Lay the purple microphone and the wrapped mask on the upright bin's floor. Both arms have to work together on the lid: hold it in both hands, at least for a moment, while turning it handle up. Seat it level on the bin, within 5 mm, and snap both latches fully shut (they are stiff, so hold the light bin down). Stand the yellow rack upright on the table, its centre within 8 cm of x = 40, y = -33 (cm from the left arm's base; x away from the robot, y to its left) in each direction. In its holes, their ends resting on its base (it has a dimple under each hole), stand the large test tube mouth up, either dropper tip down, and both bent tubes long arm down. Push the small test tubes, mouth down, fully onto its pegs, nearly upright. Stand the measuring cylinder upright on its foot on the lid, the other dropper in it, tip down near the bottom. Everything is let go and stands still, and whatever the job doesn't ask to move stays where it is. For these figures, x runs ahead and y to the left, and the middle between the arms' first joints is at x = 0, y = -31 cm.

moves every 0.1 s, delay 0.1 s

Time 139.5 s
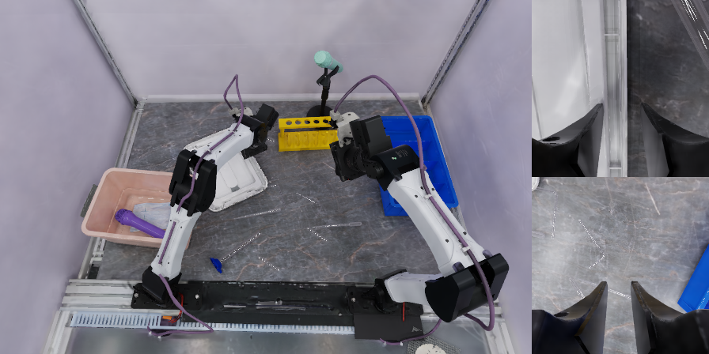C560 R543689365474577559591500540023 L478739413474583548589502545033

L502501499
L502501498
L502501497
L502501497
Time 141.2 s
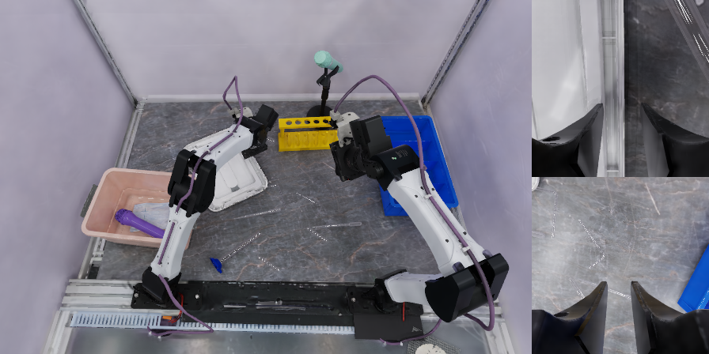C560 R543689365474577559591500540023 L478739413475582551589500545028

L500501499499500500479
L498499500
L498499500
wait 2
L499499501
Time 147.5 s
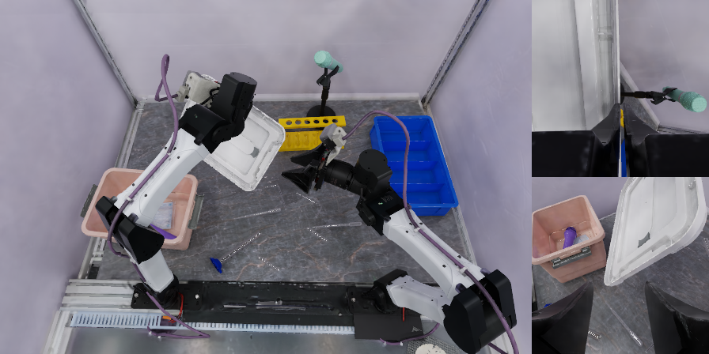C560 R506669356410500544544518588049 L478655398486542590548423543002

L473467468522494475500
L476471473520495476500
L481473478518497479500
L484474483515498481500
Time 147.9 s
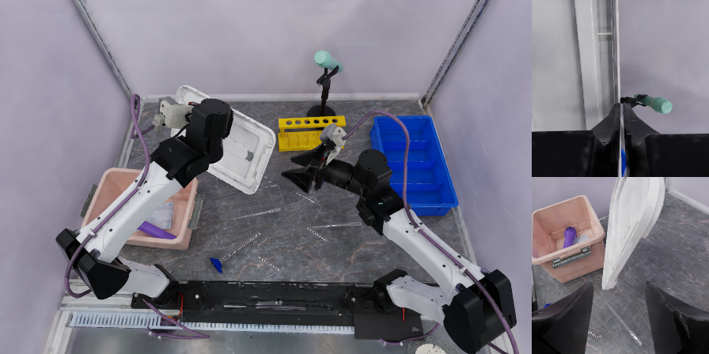C560 R506669356410500544544518588049 L468650388486529595531410532002

L487476487513499484500
L489478490511499486500
L492481491510500487500
L493483491508500489500
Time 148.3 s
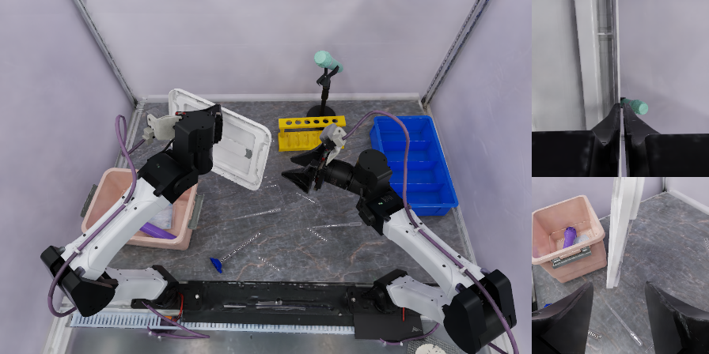C560 R506669356410500544544518588049 L465647384486521597520405524002

L494485492507501490500
L493484493507501491500
L493485493507501491500
L492485493506501491500
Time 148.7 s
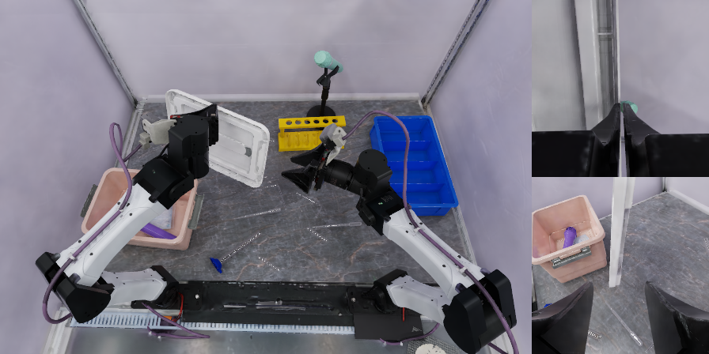C560 R506669356410500544544518588049 L463645382486518597515403520002

L494486494505501492500
L496487496504501493500
L498490497504502494500
L498491497503502495500
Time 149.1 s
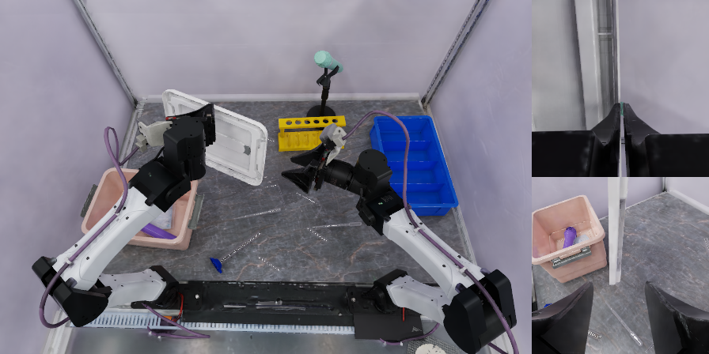C560 R506669356410500544544518588049 L462643382486516598512402518002

L498491497503502495500
L499492497503502495500
L500492497503502496500
L501495498502502497500
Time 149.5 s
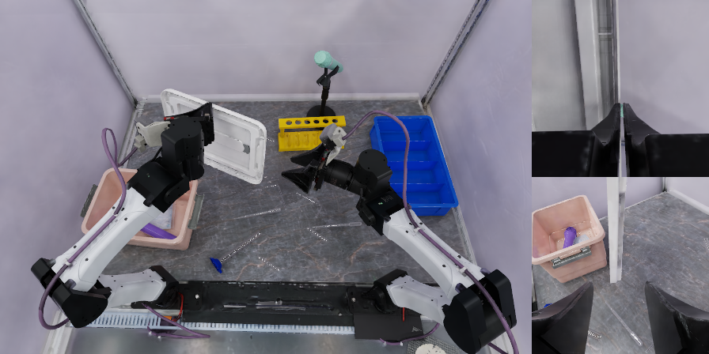C560 R506669356410500544544518588049 L461642381486515598510402516002

L503498499501502498500
L503501500
L502502501
L501502501
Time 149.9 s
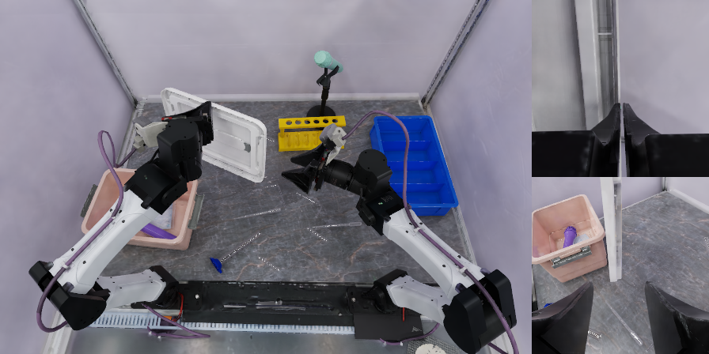C560 R506669356410500544544518588049 L461641381488514598508401515002

L500501500
L500500500
hold
R496499501
R493498502500501499500
R483497505
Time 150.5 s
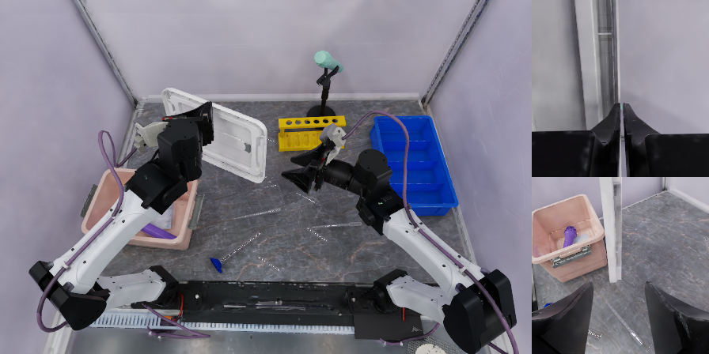C560 R506670356410501544543518588049 L461641381488514598508401515002

R476493509
R473490513502503500500
R475491515502504500500
R483490513503504500500
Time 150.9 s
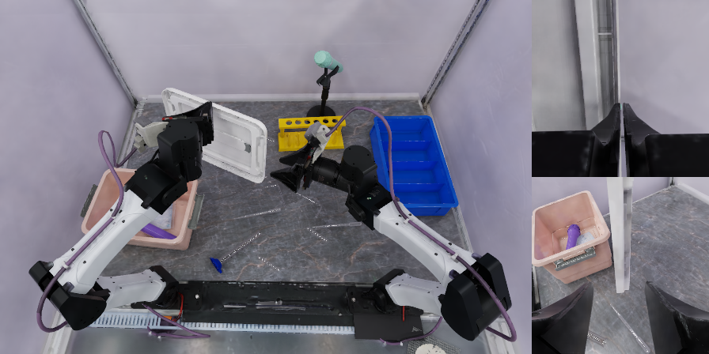C560 R498671357409504542542520588049 L461641381488514598508401515002

R487488512504504501500
R490488511504503502500
R489489510504502502500
R492489508504502502500
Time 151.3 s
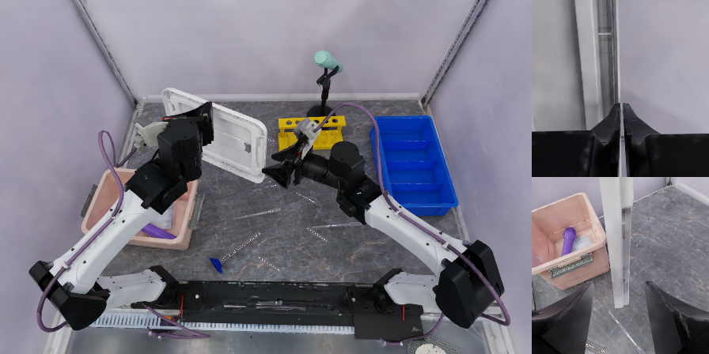C560 R494671360410505544544520588049 L461641381488514598508401515002

R492487507504502502500
R493484506505502503500
R491484507505501503500
R492487507505501503500
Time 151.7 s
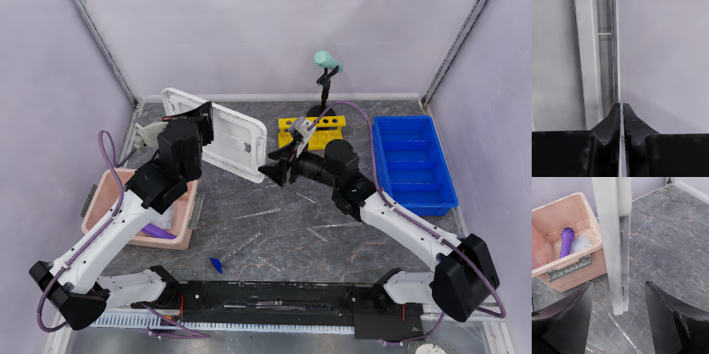C560 R492671361411506544545520587049 L461641381488514598508401515002

R492487507505501503500
R493485505505501503500
R495483504505501503500
R497482504506501504500
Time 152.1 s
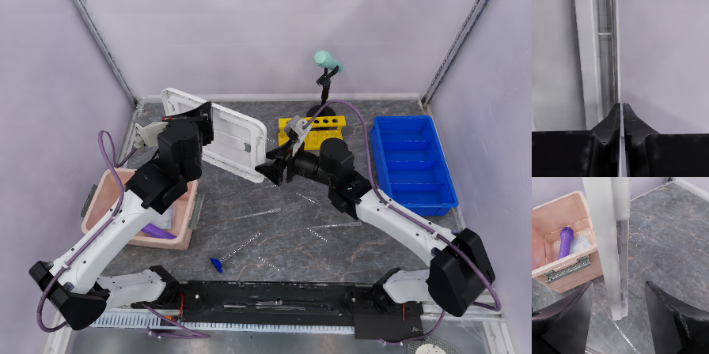C560 R490672362411507544545520587049 L461641381488514598508401515002

R498484503505501503500
R498486503505501503500
R498487503505501503500
R499487503504501503500
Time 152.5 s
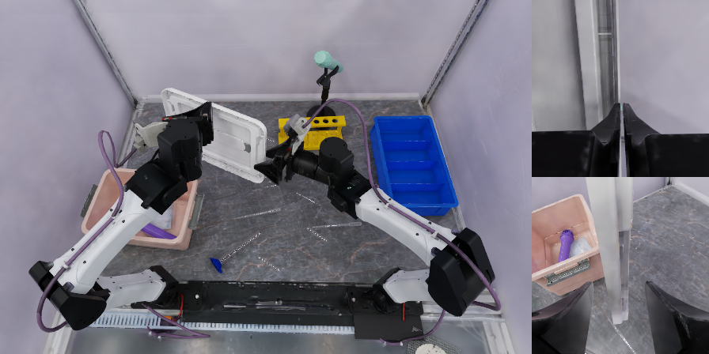C560 R489671362411506545545520587049 L461641381488514598508401515002

R499490502503501502500
R500494501
R500498500
hold
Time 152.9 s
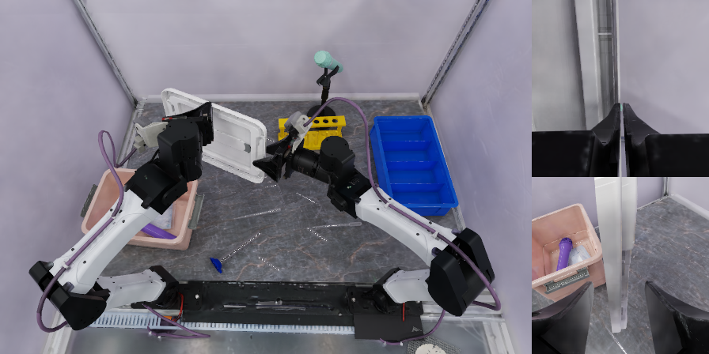C560 R489668363411502546545518587049 L461641381488514598508401515002

hold
R500502500
R500502499
hold
hold
hold
hold
hold
R501502500
R501502500
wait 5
R500502500500500500460
R500502500500500500460
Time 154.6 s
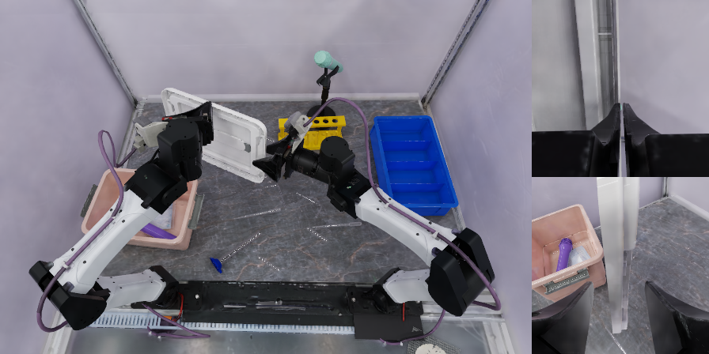C560 R489668363411502546545517587045 L461641381488514598508401515002

R501502500500500500460
R501502500500500500489
R501502500500500500491
R501502500500500500491
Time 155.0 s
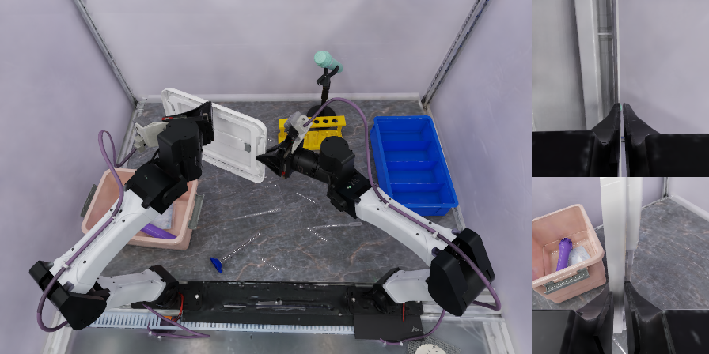C560 R489668363411502546545517588010 L461641381488514598508401515002

R501502500500500500491
R500501500
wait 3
R500501500 L500500499501500499500
R500501500502500499491 L499500498502500499500
R500501500504500497491 L498500496505500498500
R500501500507500496491 L496500493508500496500
R500501500510500495491 L494500491510500495500
R500500499511500495491 L493499489511499495500
